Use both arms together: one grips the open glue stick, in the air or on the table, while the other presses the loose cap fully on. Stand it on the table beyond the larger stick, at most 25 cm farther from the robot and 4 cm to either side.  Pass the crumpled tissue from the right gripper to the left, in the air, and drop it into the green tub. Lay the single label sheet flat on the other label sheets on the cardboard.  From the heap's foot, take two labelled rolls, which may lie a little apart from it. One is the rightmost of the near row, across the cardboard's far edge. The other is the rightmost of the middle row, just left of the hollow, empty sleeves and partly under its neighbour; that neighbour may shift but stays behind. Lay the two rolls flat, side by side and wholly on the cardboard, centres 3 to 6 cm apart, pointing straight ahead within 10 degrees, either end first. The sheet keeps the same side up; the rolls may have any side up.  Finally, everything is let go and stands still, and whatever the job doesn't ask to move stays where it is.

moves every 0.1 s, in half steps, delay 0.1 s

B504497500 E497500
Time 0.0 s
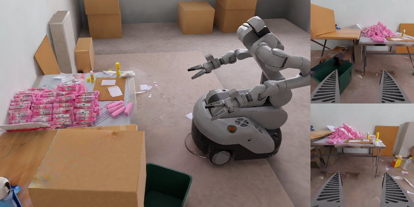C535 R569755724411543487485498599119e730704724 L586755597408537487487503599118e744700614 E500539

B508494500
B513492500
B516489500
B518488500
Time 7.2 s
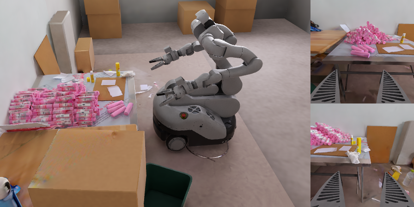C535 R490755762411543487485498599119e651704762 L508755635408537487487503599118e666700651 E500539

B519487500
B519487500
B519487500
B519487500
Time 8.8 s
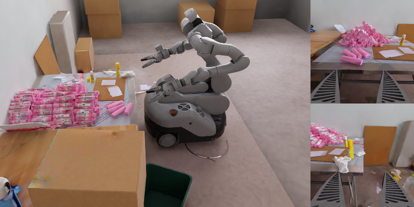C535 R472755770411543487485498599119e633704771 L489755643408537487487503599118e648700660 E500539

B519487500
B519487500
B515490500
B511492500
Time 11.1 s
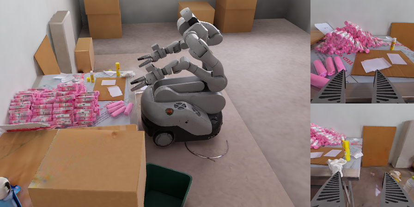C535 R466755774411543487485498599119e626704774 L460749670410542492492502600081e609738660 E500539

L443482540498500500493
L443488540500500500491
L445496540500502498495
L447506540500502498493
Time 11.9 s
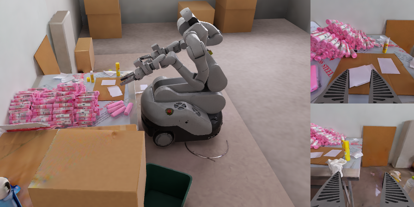C535 R466755774411543487485498599119e626704774 L439752689411546494495503600058e575750672 E500539

L447512544500502500495
L447514544500502498493
L447512546500502498495
L449510547502502500493
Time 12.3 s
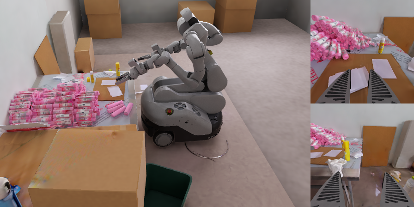C535 R466755774411543487485498599119e626704774 L430755696412547495496503600050e567750676 E500539

L455510541
L466508532
L473506525500500498500
L475504521e470498501
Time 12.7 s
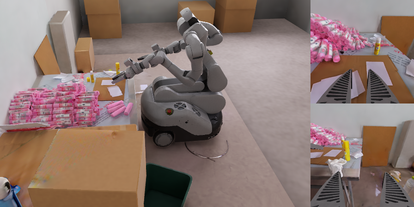C535 R466755774411543487485498599119e626704774 L423757703412547496497503600045e561750680 E500539

L480504520e473500493
L483506512
L485504508
L489502509500502500500
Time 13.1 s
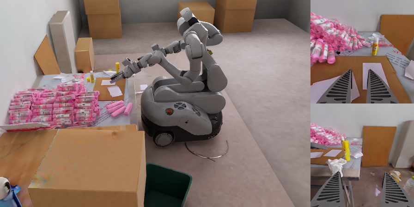C535 R466755774411543487485498599119e626704774 L419759707412548496497503600045e557749680 E500539

L491500507502502500495
L491502509502502500495
L491504511
L490502513e483500488
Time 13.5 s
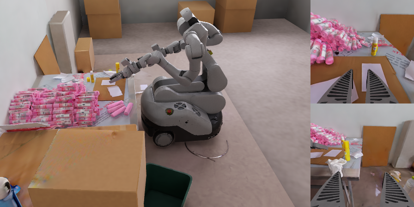C535 R466755774411543487485498599119e626704774 L418759708413548496498503600040e555749680 E500539

L491500509e484502484
L492500497
hold
hold
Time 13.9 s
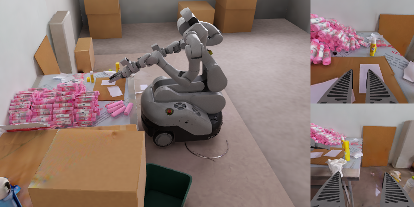C535 R466755774411543487485498599119e626704774 L417759709413548497498502600040e553749678 E500539

hold
hold
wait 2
L498502500
L496506500
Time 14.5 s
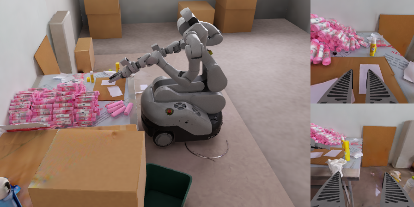C535 R466755774411543487485498599119e626704774 L416759709412548497498502600040e553749678 E500539

L494508499
L492508501
L496506502e488502485
L496506504e488502481
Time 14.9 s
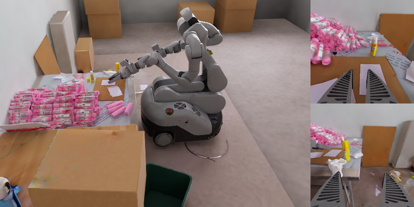C535 R466755774411543487485498599119e626704774 L415761709412548497498502600040e553749678 E500539

L492506495
L492506497
L494508499
L494508501
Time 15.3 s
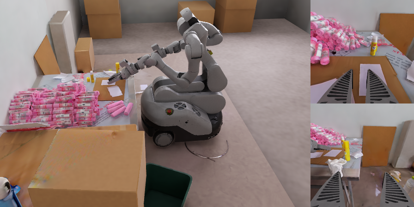C535 R466755774411543487485498599119e626704774 L414762709412548497498503600040e551750675 E500539

L494506501e488500485
L494506503e486500480
L492506495
L494508497
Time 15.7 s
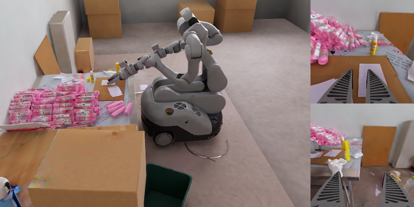C535 R466755774411543487485498599119e626704774 L413764709412548497498502600040e550750673 E500539

L494508499
L494508501
L496508502e490500485
L498510502e490500481
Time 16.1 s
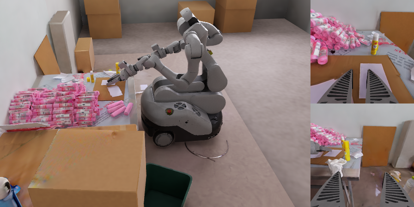C535 R466755774411543487485498599119e626704774 L412765709412548497498502600040e550750672 E500539

L498506496
L500508502
L502508504
L502508504
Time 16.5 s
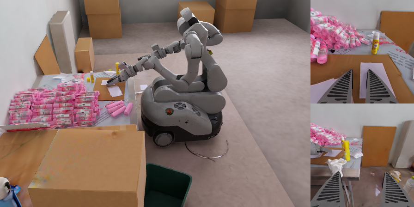C535 R466755774411543487485498599119e626704774 L411767708412548497498502600040e549750669 E500539

L504510504e493500487
L504514504e494500485
L500500500500500500500
hold
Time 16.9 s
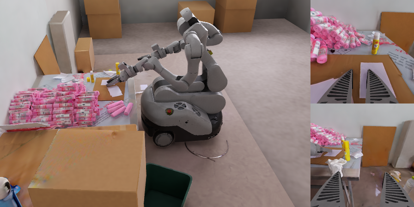C535 R466755774411543487485498599119e626704774 L411767708412547497497502600040e549750667 E500539

hold
hold
L502502500500500500460
L502502500500500500460
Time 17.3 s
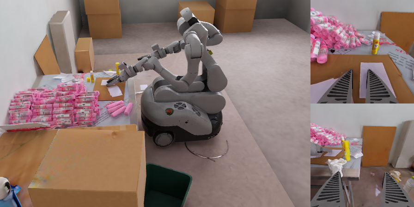C535 R466755774411543487485498599119e626704774 L411767708412547497497502600030e549750667 E500539

L500502500500500500480
L500502500500500500492
L500502500500500500492
L500502500500500500492
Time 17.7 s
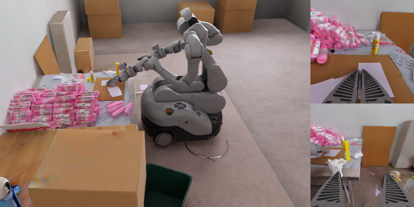C535 R466755774411543487485498599119e626704774 L411767708412547497497502600008e549750667 E500539

L500490500
L500480500
L500458500
L498438500
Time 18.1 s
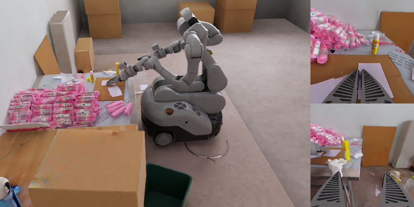C535 R466755774411543487485498599119e626704774 L412765708412548497497502600008e548750668 E500539

L496442502
L496456502e476494501
L498476502e485496494
L496486496
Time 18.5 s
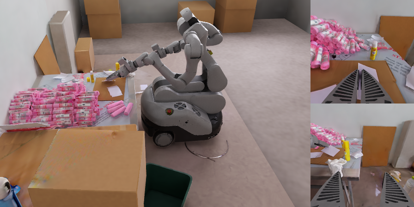C535 R466755774411543487485498599119e626704774 L412757709412548497497501600008e545749670 E500539

L498494498
L498494500
L498494500
L500496500
hold
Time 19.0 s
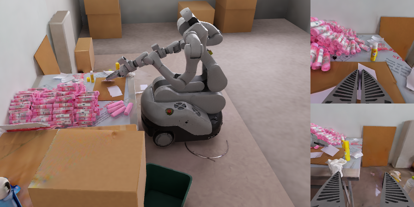C535 R466755774411543487485498599119e626704774 L411756708412547497497502600008e544749670 E500539

hold
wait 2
L502498496500506500492
L505498492500512500492
R493492493500496500500 L510498481500522502492
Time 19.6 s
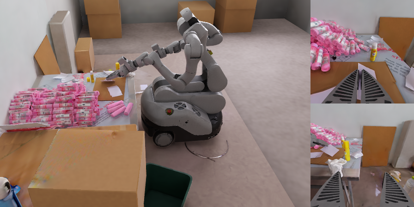C535 R466755774411543487485498599119e626704774 L412756708412547499500501600008e544749666 E500539

R486484484500492500500 L517498476500532502492
R469468470500486502484 L520500466498536502492
R458458459500480502484 L520500466496536502492
R467466468500486502494 L513500475496522502492e505472398
